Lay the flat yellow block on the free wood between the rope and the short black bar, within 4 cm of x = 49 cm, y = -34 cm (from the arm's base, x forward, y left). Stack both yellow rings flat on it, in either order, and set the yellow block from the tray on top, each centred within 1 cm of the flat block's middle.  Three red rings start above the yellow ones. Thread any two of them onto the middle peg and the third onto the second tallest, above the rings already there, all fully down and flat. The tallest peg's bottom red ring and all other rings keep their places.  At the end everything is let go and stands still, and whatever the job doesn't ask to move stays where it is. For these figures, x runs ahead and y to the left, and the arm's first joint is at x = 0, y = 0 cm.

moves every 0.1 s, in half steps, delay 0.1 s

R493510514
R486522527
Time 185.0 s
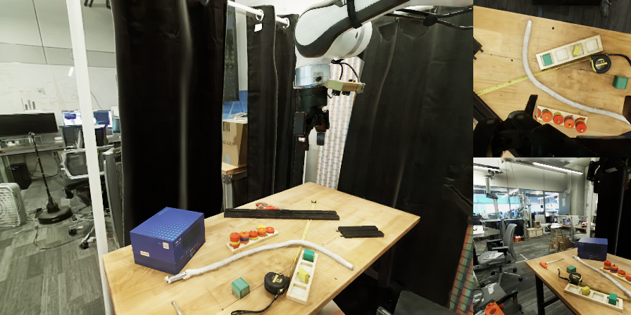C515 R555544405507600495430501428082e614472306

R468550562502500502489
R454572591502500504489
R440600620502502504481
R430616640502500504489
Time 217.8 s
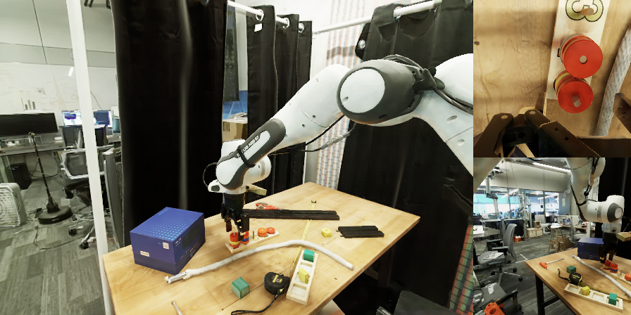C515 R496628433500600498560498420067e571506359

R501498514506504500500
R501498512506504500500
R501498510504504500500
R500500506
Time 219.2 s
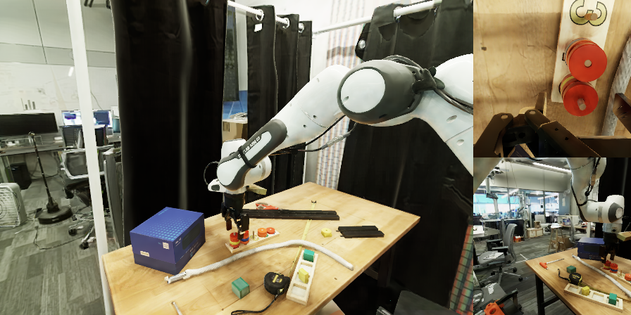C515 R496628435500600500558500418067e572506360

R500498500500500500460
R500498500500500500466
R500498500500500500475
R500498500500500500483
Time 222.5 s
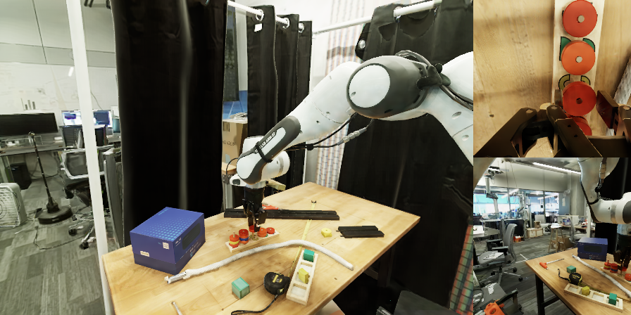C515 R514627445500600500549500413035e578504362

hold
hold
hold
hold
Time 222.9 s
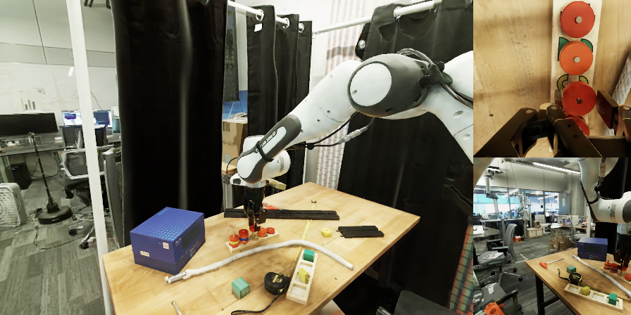C515 R515626445500600500549500413035e579503361

hold
R496502502
R492502501
R492502501
R492502501
R494502504
R496502504
R496502506
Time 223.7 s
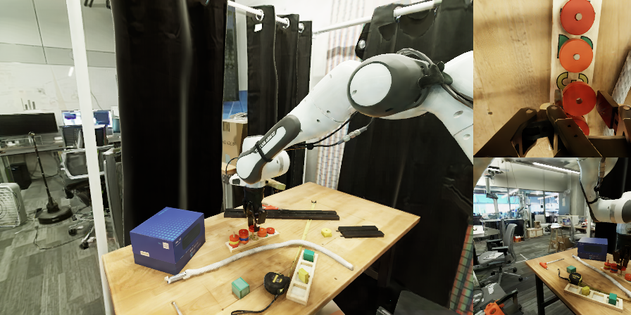C515 R514626444500600500549500413035e578503361

R496502506
R496502506
R496502506
R498504504
R498504504
R498506502
R498504502
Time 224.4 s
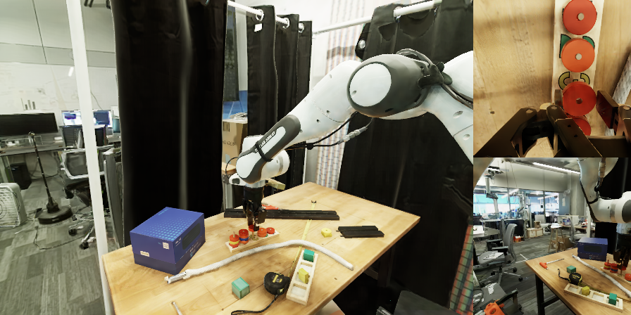C515 R514626445500600500549500413035e578504361

hold
hold
hold
hold
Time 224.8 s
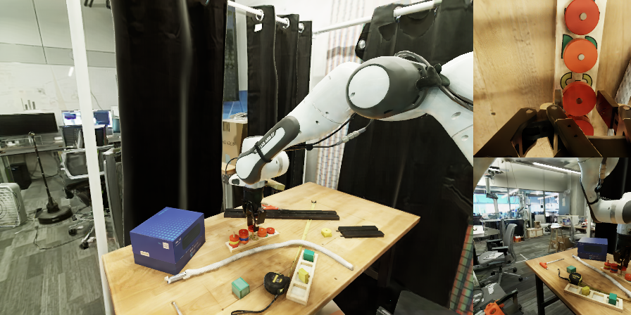C515 R514627445500600500549500413035e578504362

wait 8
R502502498
R504504496
R504508496
R504510496
R502514498
R502514500
R500512502
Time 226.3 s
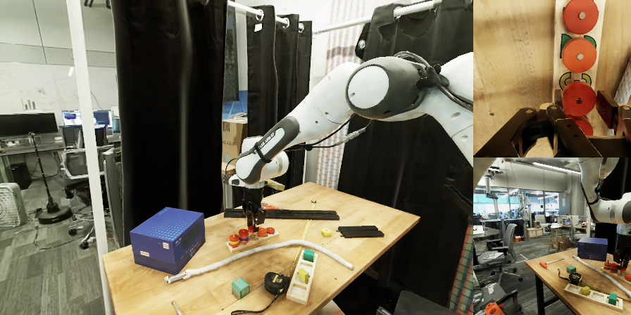C515 R514627445500600500549500413035e578504362

R500512502
R500512502
R500512502
R500512502
R500512502
R500512502
R500512502
R500512502
R500512502
R500512502
R500512502
R500512502
R500500500
R500486500
R500486500
R502484500
R502488500
R502490500
R502492500
R502496500
R502496500
R502496500
R502494500
R502494500
R502496500
R502496500
R502496500
R502496500
R502496500
R502496500
R502496500
R502496500
R502496500
R502496500
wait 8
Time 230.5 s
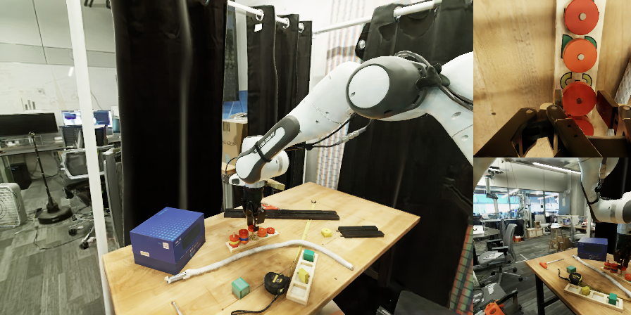C515 R514627445500600500549500413035e578504362

hold
R500504496
R502506494
R502508494
R500510496
R498510500
R496512504
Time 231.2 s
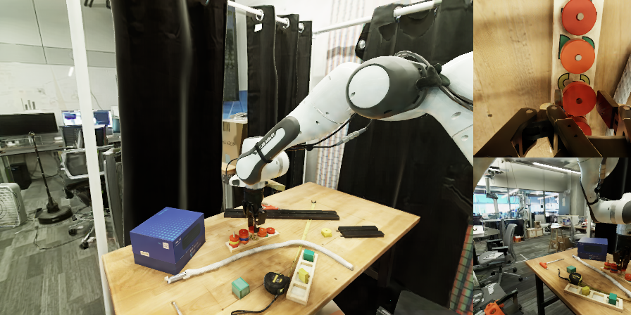C515 R514628445500600500549500413035e578504362

R496510504
R496510504
R496510504
R496510504
R496510504
R496510504
R496508506
R496506504
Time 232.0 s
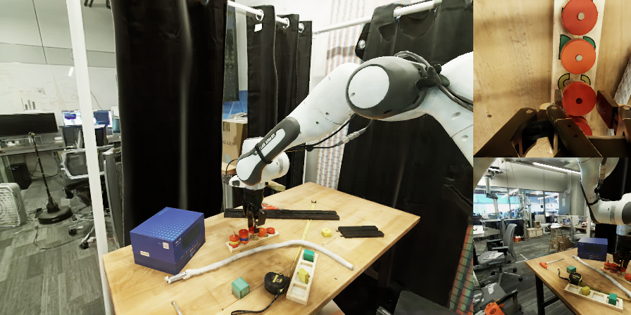C515 R514628445500600500549500413035e578504362

R498504504
R498500504
R498498504
R498498504
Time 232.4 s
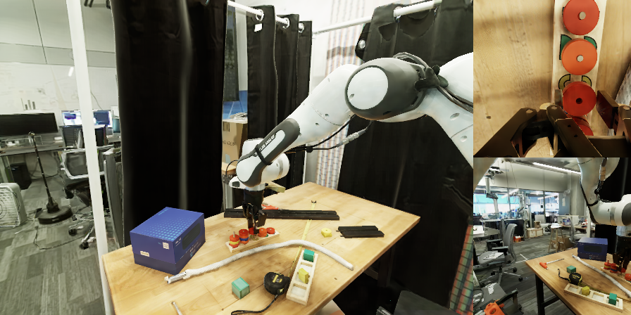C515 R514629445500600500549500413035e578505362

R498498504
R498498504
hold
hold
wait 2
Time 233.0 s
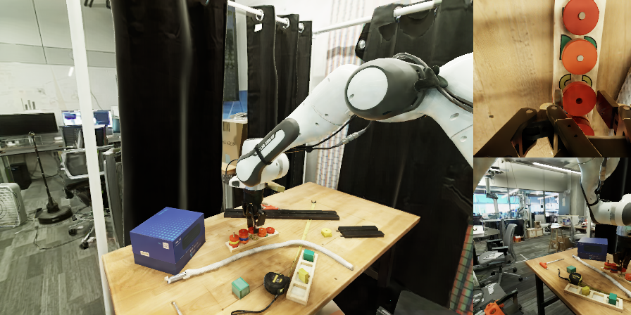C515 R514629445500600501549501413035e578505362

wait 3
R500512498
R500524500
R500534502
R498540504
R498530504502500500515
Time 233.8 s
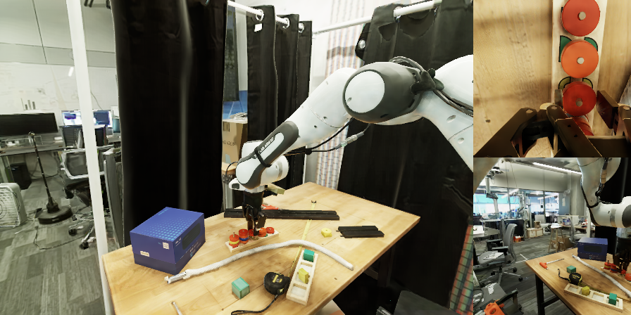C515 R514631445500600500549500413035e577506363

R496518506502500502515
R496506506502500502515
R496498506504500502509
R498480506
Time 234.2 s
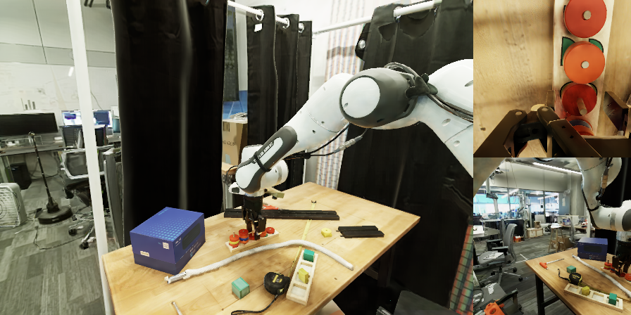C515 R514635445501600499549499413050e577509364

R498466504
R490432495502498500500
R483404485500496500500
R455398461500490498516
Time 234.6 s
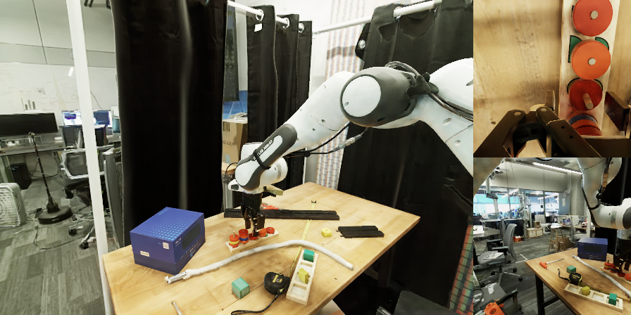C515 R512631447499600501549501413051e577508364

R432404441498484498516
R420454431498482498514
R421502429498482498506
R449544448498486496500
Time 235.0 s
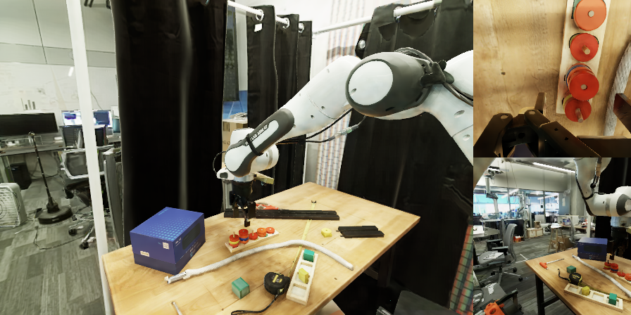C515 R501619441498600501555502416067e575504360

R474568468498492496500
R493566489
R500554504
R499530508
